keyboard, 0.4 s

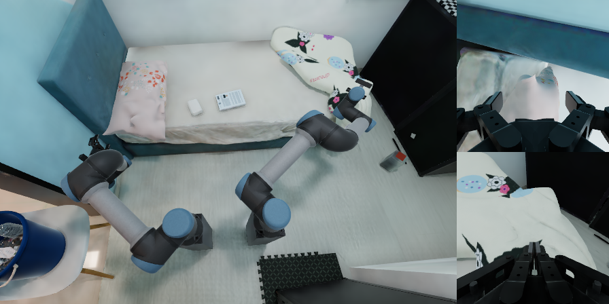R 822 1049 971, 48 64 60, 78 -1 -62, 1. L -819 1134 676, -14 26 96, -29 -93 21, 85. Camera 1231, -1 89 46, 100 1 0

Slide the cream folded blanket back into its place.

R> d6 f2 w6 x1
